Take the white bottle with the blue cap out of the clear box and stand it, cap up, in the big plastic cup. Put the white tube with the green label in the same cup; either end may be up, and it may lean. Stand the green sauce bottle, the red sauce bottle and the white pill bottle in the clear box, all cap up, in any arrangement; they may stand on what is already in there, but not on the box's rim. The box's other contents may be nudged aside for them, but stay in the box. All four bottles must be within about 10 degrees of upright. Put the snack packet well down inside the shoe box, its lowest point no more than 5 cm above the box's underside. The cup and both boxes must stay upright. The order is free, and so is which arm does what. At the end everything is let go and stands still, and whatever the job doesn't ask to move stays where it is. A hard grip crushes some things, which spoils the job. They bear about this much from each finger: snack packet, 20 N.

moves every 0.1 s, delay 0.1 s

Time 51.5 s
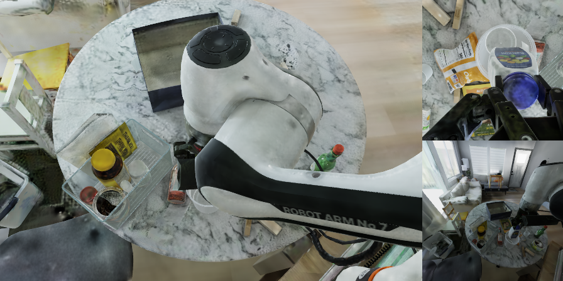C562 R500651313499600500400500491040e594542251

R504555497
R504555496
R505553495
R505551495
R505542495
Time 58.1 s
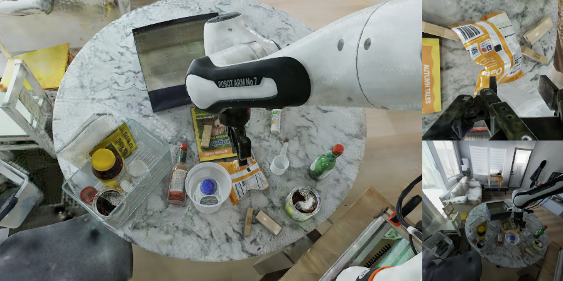C562 R520680330518589457526454415052e568552280

R498510506496492502500
R497505506498496501500
R496501506
R497499507
R497499506
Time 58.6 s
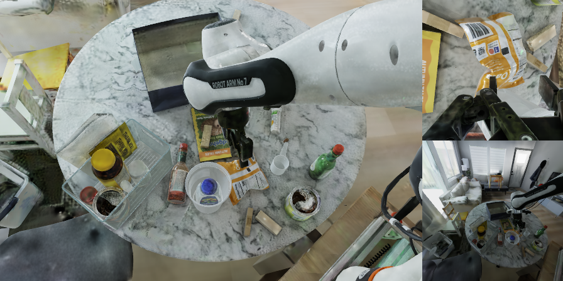C562 R521683330520587455535451421052e565554283

R497499506
R497499506
R498500505
R499500504
R500501502
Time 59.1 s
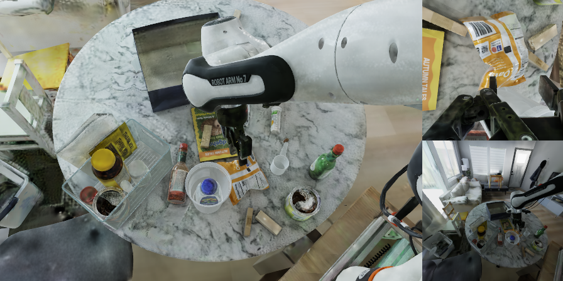C562 R520683332519587455536451420052e565554283

hold
hold
hold
hold
hold
R502504498501500500528
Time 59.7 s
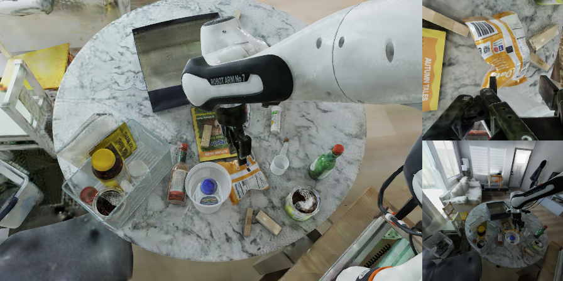C562 R520683332519587455535451420052e565555284

R504509495501500500528
R507523489501499500526
R511536483501499500516
R513547479501499500507
R514551476
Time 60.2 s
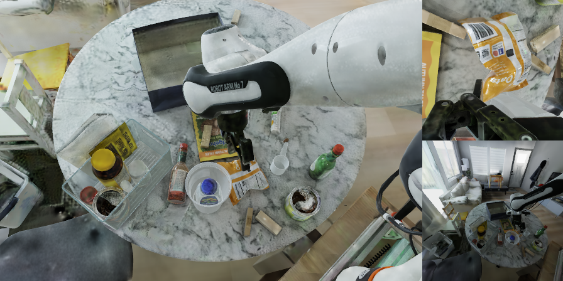C562 R521688329520587454535450421080e564556284

R512547478
R510540480
R506528486502500503500
R504519490502500503500
R502510494502500504500
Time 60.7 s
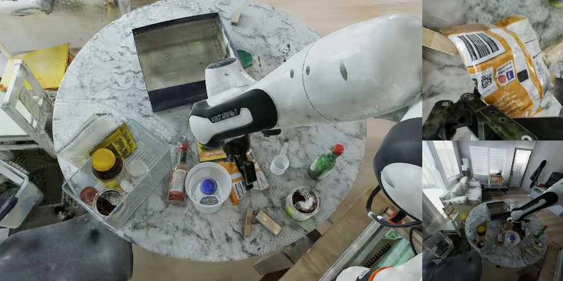C562 R525703322522586454534449421080e560559287

R501505496501500504500
R500503497501499504500
R501502498501499503500
R501502498501499503500
R501502498501499503500
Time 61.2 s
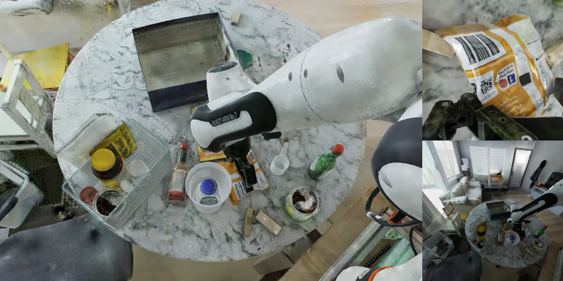C562 R525705322522586454534450421080e560559287

R501502498501499503500
R501501498
R501499498
R501497499
R501496499
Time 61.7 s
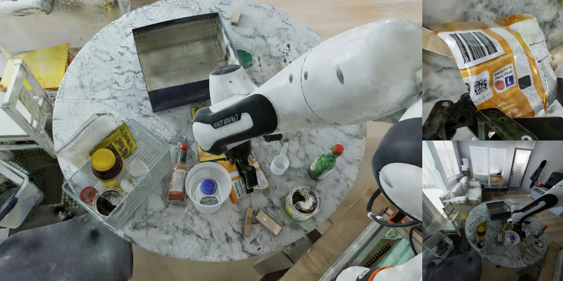C562 R525706321520587455536451421080e560559287

R500497500
hold
hold
hold
hold
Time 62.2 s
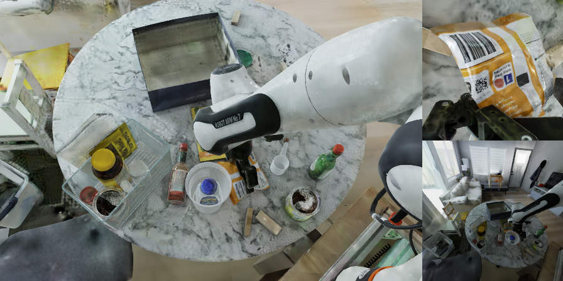C562 R525705321520587456536451420080e561558286

hold
R500501500500500500486
R500501500500500500486
R500501500500500500488
hold
hold
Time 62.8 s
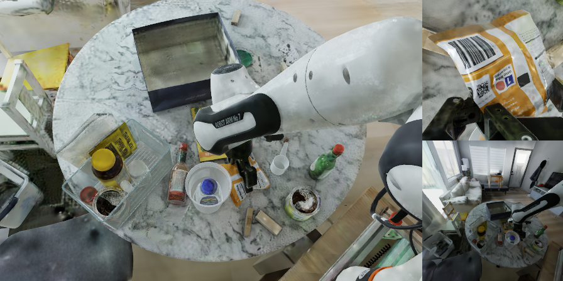C562 R526705321519587456536451420066e561558286

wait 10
R502495501
R503489502
R508471504
R513454505
R516436507501503499500
R518424509502505498500
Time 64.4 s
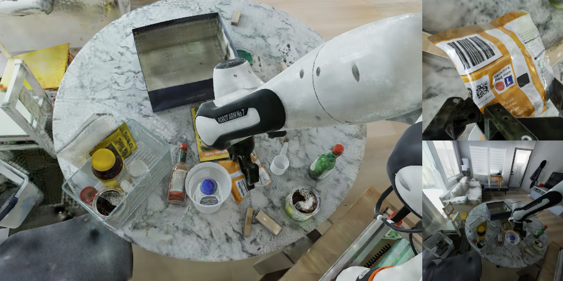C562 R527701323518588455535452420066e564556284

R513421521506513497500
R508423531508520496500
R496432548510529495500
R486440561511535494500
R476453569510539494500
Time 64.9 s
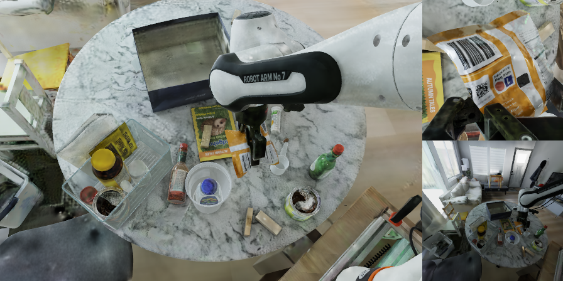C562 R526677333508591460518459410066e574549277

R468463571508542495500
R462474570505543496500
R460482571504544497500
R458490573502545498500
R456494575502545500500
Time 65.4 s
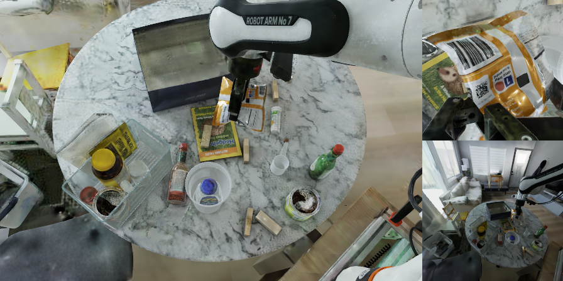C562 R515664358492595471470470410066e573551281

R455497576501545501500
R455499576500545502500
R453501577498545503500
R451503578496545504500
R450507579495543505500
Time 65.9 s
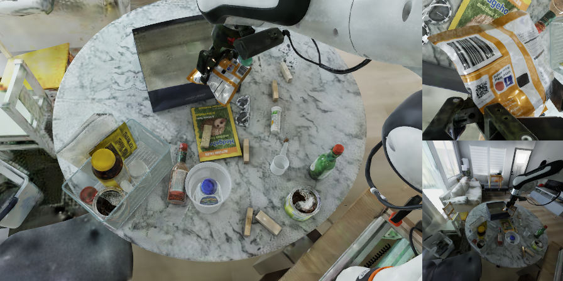C562 R500663383475595483427470438066e565560292

R449511580494541506500
R453515574494536506500
R456518568494531506500
R464521555494524505500
R470521544494519505500
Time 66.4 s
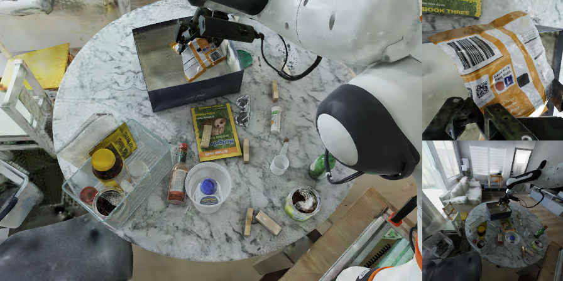C562 R485667408462592493410462477066e557575305

R478517532495514504500
R484513523496510503500
R489505515497507502500
R492499510498505502500
R494496507498504502500
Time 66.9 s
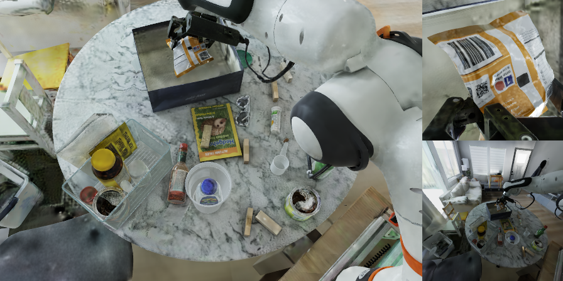C562 R480675416459591496409459490066e554586311

R496495505497503502500
R496495504497503502500
R497496503497503502500
R498498502497502501500
hold
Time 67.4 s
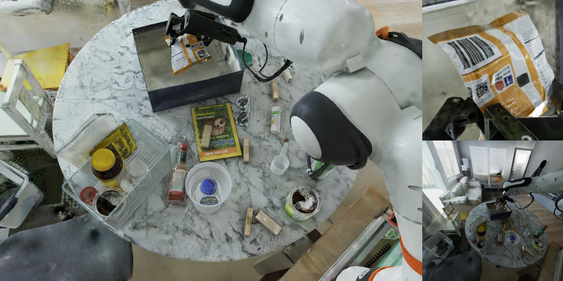C562 R478673418458591497410458492066e554587312

hold
hold
hold
hold
hold
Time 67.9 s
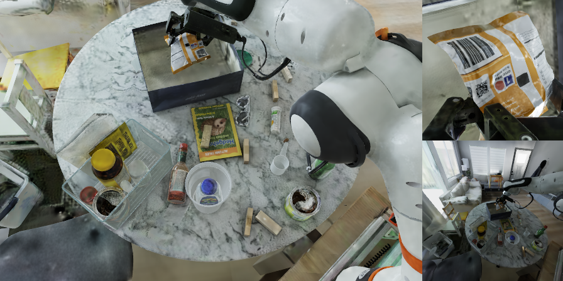C562 R478673418457590495410457494066e554589313

R502500499
R502500499
R502500499
R502500499
hold
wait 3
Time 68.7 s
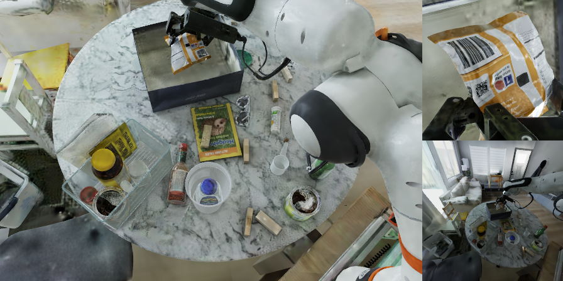C562 R478673418458591495410458493066e554589314

R500502499500499500500
R500504499
R499513499500497500500
R499523500500496500500
R499536500500496501500
R499545502501496501500
R499550505502497502500
R498551508503498502500
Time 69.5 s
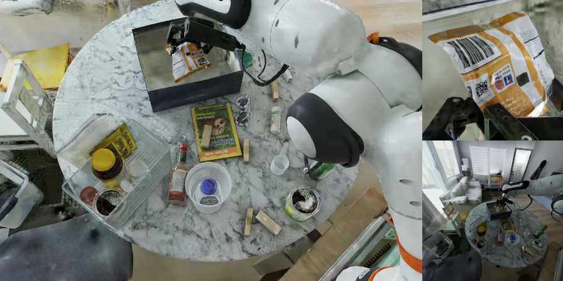C562 R479683416459591492409459492066e553592315

R497547508503499503500
R496543508503499503500
R496534509503499503500
R495526509503499504500
R495518510503499504500
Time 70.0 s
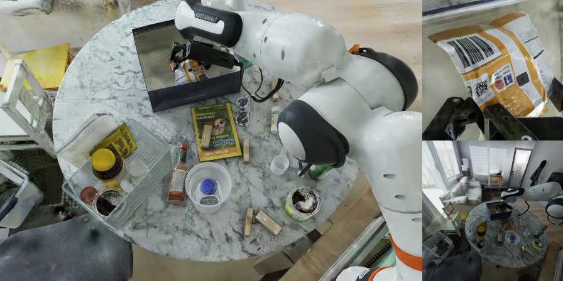C562 R479699416461592492409460492066e552599317

R495512509502499504500
R495507509502499504500
R495504509502499504500
R495502508502499504500
R495502507502499504500
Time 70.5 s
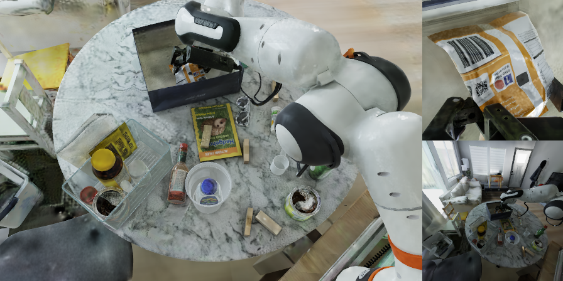C562 R479703416461592493409460491066e552602318

R495502507502499504500
R496502506502499504500
R496502506502500504500
R497502505501500503500
R498501503
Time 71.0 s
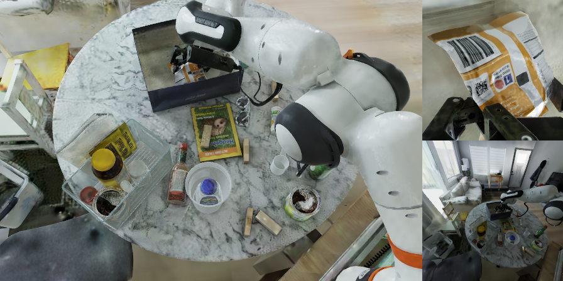C562 R478703417459591493410458490066e552603318

hold
hold
hold
hold
R501500499500500500522
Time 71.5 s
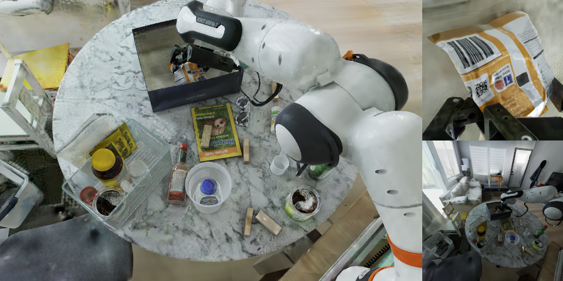C562 R478703418457590494410457490066e552604319

R501500499500500500522
R501500499500500500519
R501500499500500500510
hold
hold
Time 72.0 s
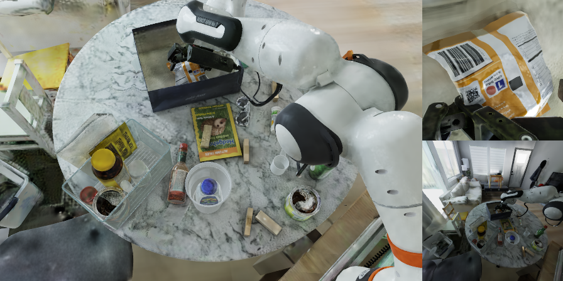C562 R478703418457590494410457490087e552604319

hold
hold
hold
hold
hold
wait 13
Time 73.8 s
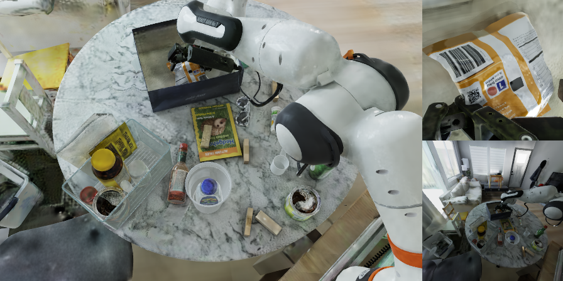C562 R478703418457590494410457490087e552603319

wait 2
R503494500
R505488501
R513471502
R521457503
R529446503
R534440500
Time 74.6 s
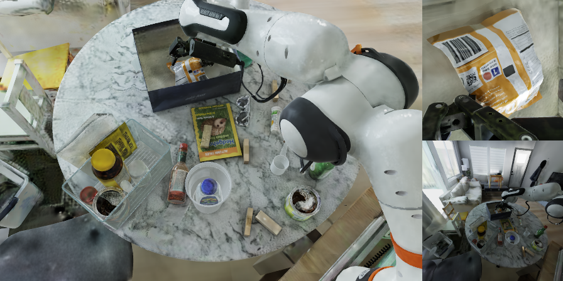C562 R480696420456590496411456490087e554599318

R543443494494499496500
R550449489490500494500
R566463481485501490500
R580474476481502488500
R590489470477504485500
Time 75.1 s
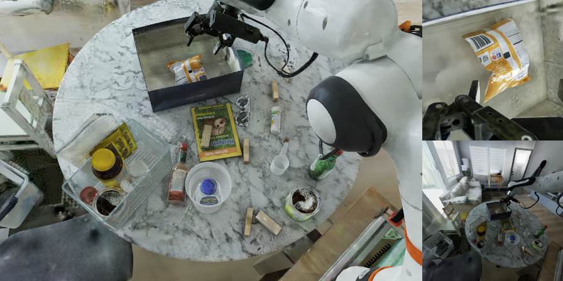C562 R495675418457590487410456493087e561586316

R594499467475505483500
R594509465474505481500
R591515465474505480500
R586522466475505479500
R583528469477505479500
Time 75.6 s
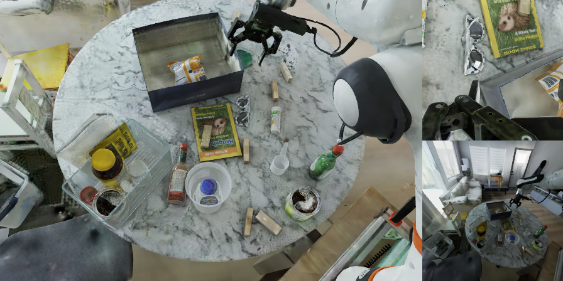C562 R528675404470587460405471507087e570583318

R572534473480504480500
R563538477483503481500
R548537483487502484500
R537535487490502485500
R525527493493501488500
